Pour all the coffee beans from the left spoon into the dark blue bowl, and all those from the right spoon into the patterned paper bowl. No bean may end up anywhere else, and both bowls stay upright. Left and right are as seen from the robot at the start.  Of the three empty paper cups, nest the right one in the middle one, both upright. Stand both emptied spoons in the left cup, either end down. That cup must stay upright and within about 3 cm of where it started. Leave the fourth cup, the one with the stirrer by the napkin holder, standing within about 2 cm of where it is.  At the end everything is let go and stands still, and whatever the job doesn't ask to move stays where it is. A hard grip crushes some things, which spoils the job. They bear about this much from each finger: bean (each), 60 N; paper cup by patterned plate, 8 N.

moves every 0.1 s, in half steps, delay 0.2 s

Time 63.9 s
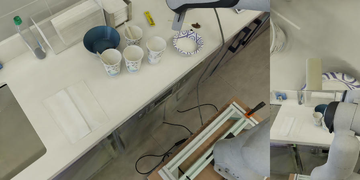C563 R549652409499600500527501596010e592557306

R508508527
R504508524
R501508522
R501508518
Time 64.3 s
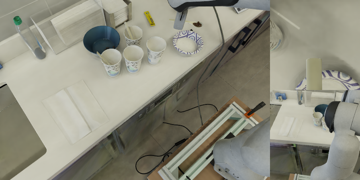C563 R550652411498600500526500596010e592557307

R502506514
R501504508
hold
hold
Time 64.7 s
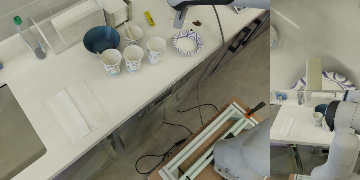C563 R550653413499600500526501596010e591558309

R501496496
R501496496
R501496496
R501496496
R501496496
R501496496
R501498496
R501498496
R501498496
R501498496
R501498496
R501500496
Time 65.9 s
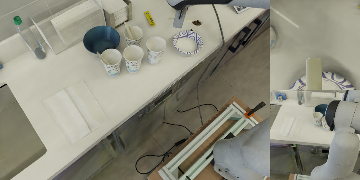C563 R550653414499600500526501596010e591558309

R501502496
R501502496
R501502496
R501502496
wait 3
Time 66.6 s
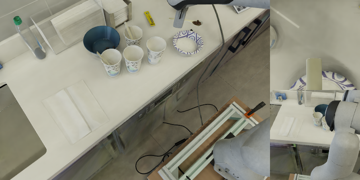C563 R551653413499600499526501596010e591558309

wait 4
R491512505
R483522511503500504500
R464544519503500510500
R450566530506500515500
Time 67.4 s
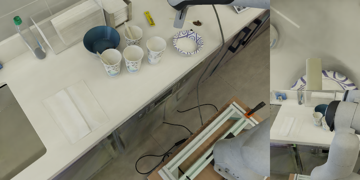C563 R551653413499600499526501596010e591558309

R450570532506500515500
R452574533507500523500
R458572531511500533500
R475558524512500543500
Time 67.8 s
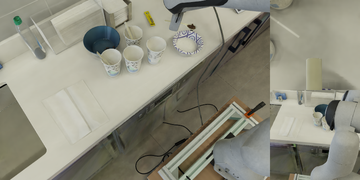C563 R544660415489599502527501596010e589560312

R492546517515500546500
R508534511515500546500
R515524506515500546500
R516514500515496546500
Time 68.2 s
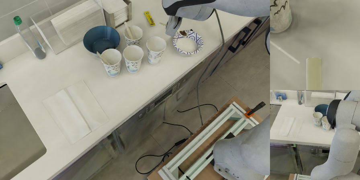C563 R541667417464593508526502597010e589561315

R515506494515494546500
R517498491515492546500
R518492485513490547500
R520484483509488549500
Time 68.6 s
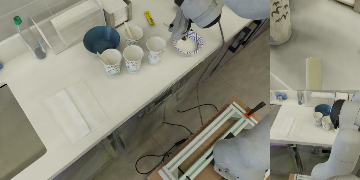C563 R544670417444582514525500597010e591561316

R522476483510486551500
R524470484510486551500
R528468486510488551500
R530470487508488551500
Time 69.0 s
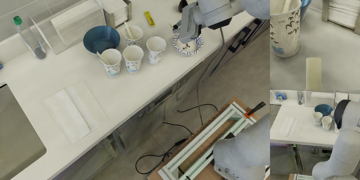C563 R549668415422561514518500598010e596561317

R532472487508488553500
R535476491506488552500
R534482495505490550500
R522466499504490538500
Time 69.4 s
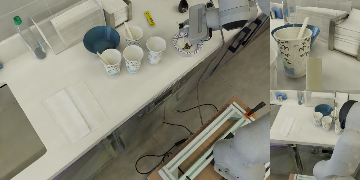C563 R554662412408537512513500599010e601561318

R508444501500490526500
R492406501500490514500
R482372501499488506500
R462356489496488501500
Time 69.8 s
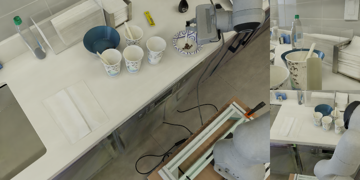C563 R558656411403522509509499600010e604561318

R448354477495486497500
R430392464495486495500
R417432458493486493500
R412468454493488491500
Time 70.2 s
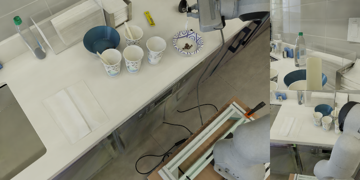C563 R553636410402518506506497600010e604557309

R410496455493490491500
R409508457493492491500
R409508459493494493500
R429506470493498495500
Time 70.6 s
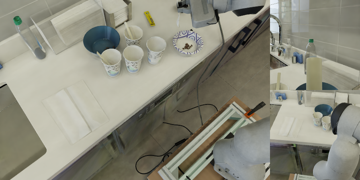C563 R540628403402520500499497600010e602555301

R429504470493500495500
R427502468493500495500
R416500464493498495500
R431500470493498495500
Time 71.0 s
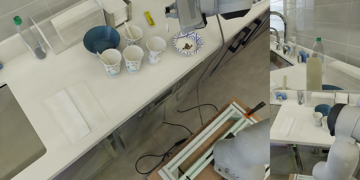C563 R528629398402522497496497600010e600554300

R427500468493498495500
R425500469493500495500
R414500464493500495500
R429500470493500497500
